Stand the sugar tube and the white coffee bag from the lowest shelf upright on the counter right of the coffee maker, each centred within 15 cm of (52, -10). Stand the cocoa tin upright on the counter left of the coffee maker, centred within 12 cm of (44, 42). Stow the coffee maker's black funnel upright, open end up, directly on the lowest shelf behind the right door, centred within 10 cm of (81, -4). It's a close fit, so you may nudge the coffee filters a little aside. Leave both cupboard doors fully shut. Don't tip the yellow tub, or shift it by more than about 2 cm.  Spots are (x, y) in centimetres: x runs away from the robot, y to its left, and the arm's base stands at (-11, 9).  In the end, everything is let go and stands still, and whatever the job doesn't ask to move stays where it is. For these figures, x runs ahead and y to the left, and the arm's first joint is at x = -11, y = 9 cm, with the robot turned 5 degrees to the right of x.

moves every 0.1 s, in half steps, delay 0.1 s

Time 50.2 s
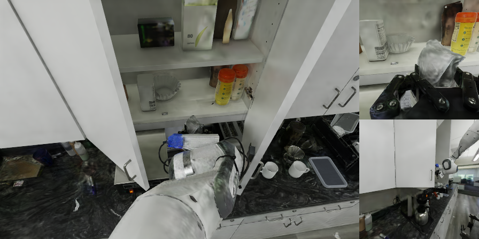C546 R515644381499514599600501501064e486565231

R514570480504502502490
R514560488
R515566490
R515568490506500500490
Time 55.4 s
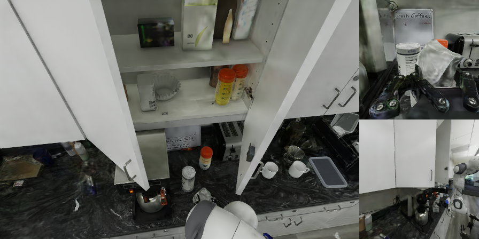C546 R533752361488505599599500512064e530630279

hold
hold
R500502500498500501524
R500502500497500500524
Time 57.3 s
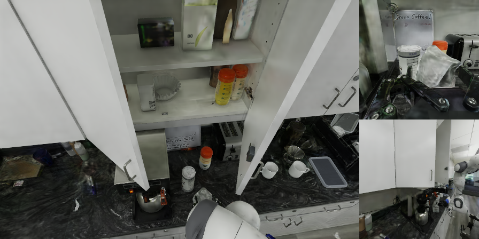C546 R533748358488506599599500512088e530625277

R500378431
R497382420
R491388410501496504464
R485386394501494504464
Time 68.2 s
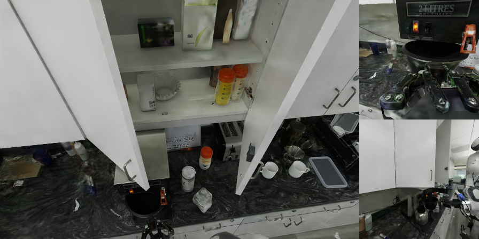C546 R471714318458517589591501542027e528587249

R504502505
R504502505
R503502503
hold
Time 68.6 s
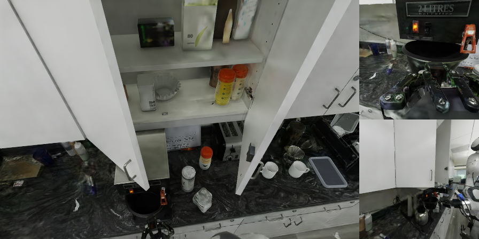C546 R471714318459516590591501542027e529587249

hold
hold
R522504489493496495490
R545506479485494492490
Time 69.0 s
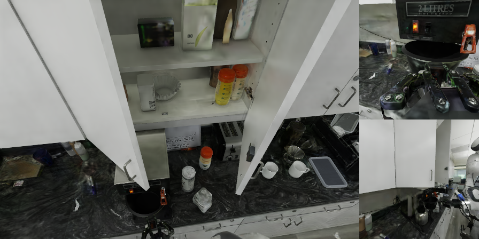C546 R471714318459516590591501542027e529587248

R570510468478492487490
R592506459473490487490
R604502457470490487490
R610498462475496490490
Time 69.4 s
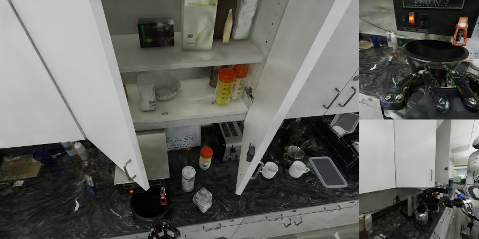C546 R478717315456525586589499546027e526583245

R613498471482502492490
R612500474486506496490
R585502479489506499490
R584504487494512502490
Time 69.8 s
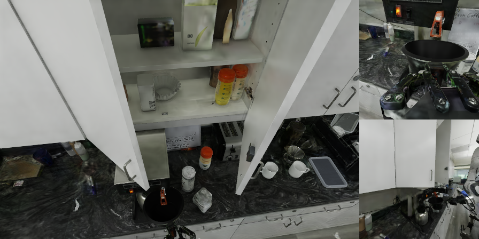C546 R495717311457532584589498546027e521578239

R588504495500516506490
R599506498504518507490
R581504501505516509490
R583496507509518511490
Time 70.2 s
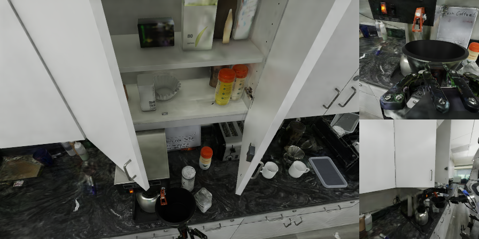C546 R505717311462532587591497541027e524578236

R584486514512520511490
R592478520515522511490
R574482515511518509490
R563450530511518509490
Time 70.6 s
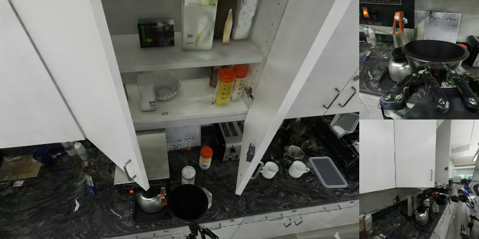C546 R516716313469525592594497533027e528580234

R554418546512520511490
R535382562512520511490
R515358569509518508490
R496342565507514505490
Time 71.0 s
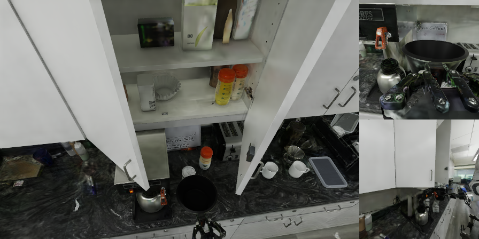C546 R523707321476517596597499524027e525579233

R479338558503512503490
R471338552501510502490
R468340549501510502490
R472344551501512502490
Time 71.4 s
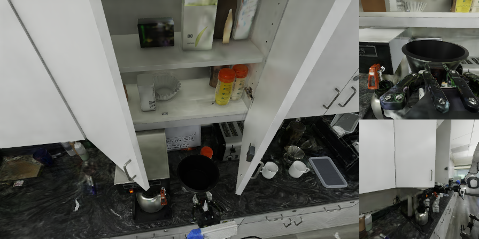C546 R521686333481511597598499520027e505569232

R478350551498512501490
R485358558497514500490
R490362565497514500490
R498366576498514501490
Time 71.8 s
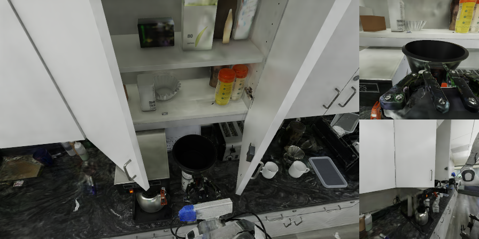C546 R516665344483509598599499517027e480564226

R504368584498514504490
R511376594498516504490
R517382602497516505490
R520394605497514505490
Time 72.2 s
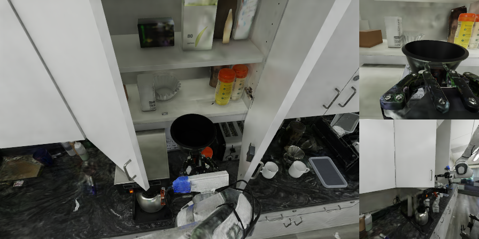C546 R514647357487508599599497514027e469565221

R524402604497514505490
R525426587498514507490
R526448570497512508490
R525474544497510508490
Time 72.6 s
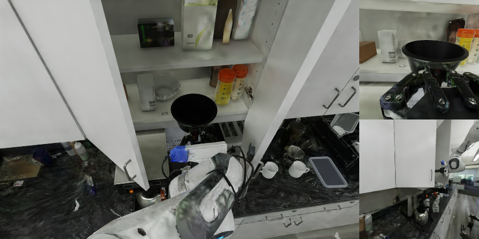C546 R514632370490507599599496511027e469565222

R525490526497510508490
R523498514497508508490
R521500508495508507490
R518498505497508505490
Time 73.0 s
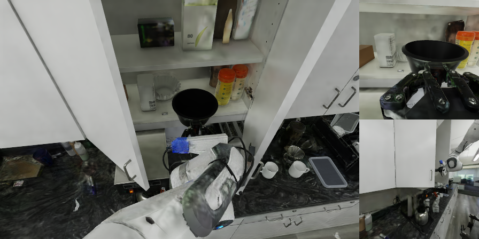C546 R515630374490507599599498510027e472565224

R520496504497508505490
R514494504497508505490
R510496502498506504490
R504498502
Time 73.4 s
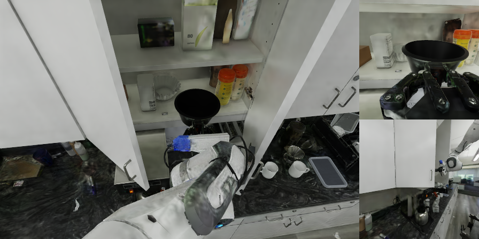C546 R517630374493509599600499507027e473564224

hold
hold
R503500497
hold
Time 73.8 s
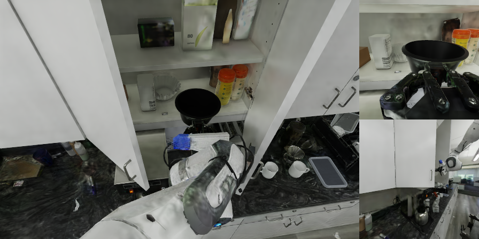C546 R517630375494509599600500506027e472565224

hold
hold
hold
hold
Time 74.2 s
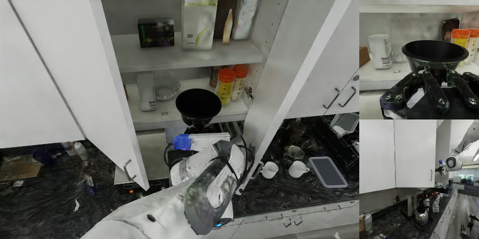C546 R518630375494509599600500506027e473565224

hold
R496502522
R493504543
R489508573499500498490
R492512594
R496514599
